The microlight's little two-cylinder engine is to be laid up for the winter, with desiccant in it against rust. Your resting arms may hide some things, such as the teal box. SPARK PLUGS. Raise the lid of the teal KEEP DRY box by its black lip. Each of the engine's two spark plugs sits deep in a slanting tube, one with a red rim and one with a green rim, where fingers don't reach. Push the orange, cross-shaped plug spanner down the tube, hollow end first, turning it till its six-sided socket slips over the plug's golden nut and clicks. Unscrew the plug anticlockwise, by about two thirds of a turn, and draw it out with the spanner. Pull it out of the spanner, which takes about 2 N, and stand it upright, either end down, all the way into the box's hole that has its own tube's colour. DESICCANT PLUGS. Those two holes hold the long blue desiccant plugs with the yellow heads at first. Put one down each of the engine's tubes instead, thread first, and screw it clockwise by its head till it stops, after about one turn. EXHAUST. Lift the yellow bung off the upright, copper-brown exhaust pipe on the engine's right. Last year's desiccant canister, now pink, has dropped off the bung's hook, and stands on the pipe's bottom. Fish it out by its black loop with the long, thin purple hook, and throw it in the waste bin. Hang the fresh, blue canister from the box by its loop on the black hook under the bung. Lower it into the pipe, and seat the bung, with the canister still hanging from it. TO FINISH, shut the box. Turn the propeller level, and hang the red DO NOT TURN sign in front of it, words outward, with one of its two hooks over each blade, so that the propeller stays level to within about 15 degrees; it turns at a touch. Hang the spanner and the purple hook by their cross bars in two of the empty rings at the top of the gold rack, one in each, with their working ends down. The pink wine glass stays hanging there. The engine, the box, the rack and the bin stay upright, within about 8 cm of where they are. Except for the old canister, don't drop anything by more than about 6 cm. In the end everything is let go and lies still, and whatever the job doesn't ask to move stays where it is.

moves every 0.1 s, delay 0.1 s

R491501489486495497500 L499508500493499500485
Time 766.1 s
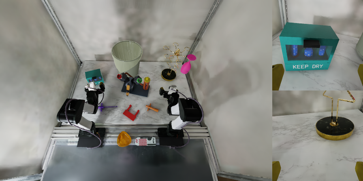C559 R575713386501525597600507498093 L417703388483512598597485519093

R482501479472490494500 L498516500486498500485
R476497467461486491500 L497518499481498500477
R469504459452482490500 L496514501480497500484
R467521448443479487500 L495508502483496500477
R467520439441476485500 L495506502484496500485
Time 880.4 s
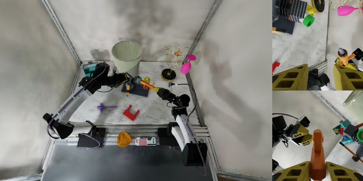C559 R533660351413486548522576561018 L490653360576551540549414514031

L537474487486489475500
L534493497491493485500
L530506507494495493500
L518509514498495497500
L509506514501495499500
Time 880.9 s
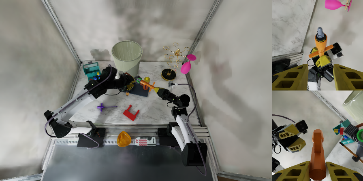C559 R533660351413486548522576561018 L503652355582545536534412533031

L502497510504496498500
L501492507505497497500
L501493506505497498500
L500494506504497498500
L500495505504498498500
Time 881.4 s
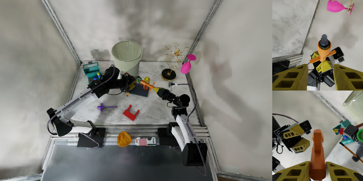C559 R533660351413486548522576561018 L504653357581544538533412534031

L499496503503499499500
L499497502
L499496500
L499497500
L499497499
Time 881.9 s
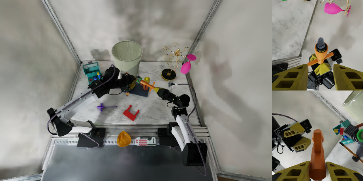C559 R533660351413486548522576561018 L504652358581543540531411532031

L499497499
L499497499
L499497499
L499497499
L499497499
L499498499
L499498499
L499498499
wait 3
L502502507
L504504513
L508506517
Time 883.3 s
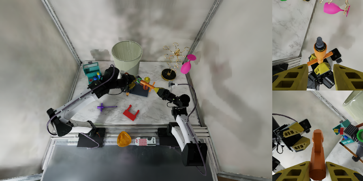C559 R533660351413486548522576561018 L504652358581542540531410531031

L510508520
L511508517
L512506513
L512503511
L512501511
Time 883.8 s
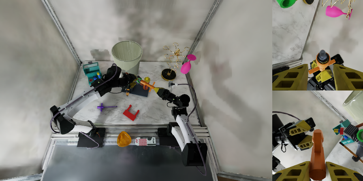C559 R533660351413486548522576561018 L505655362580544541533411532031

L513502511
L513503511
L513503510
L511503508
L510501507
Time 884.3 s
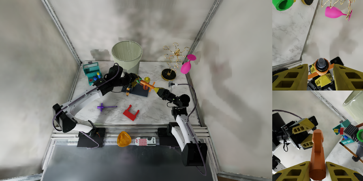C559 R533660351413486548522576561018 L507656364580544541532411532031

L509500505
L508500505
L508501505
L508502505
L507502504
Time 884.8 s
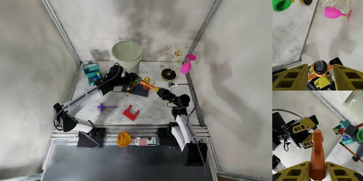C559 R533660351413486548522576561018 L508656365580543541532411531031

L504501502
L502499500
L501498500
hold
hold
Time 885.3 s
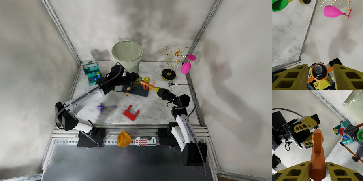C559 R533660351413486548522576561018 L510656366581542540531410531031

hold
L499501500499499500470
L499501500499499500470
L500501500499500500488
L500501500500500500490
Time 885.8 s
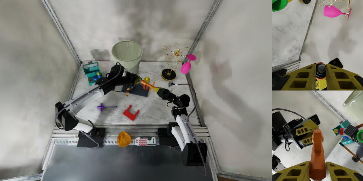C559 R533659351414486548522576561018 L510656366581542540532410531011

L500500500500500500490
L500500500500500500490
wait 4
L493500502
L487500504499502500490
L482500506
L477500507500503502490
L473504506502503506490
L470509503502503510490
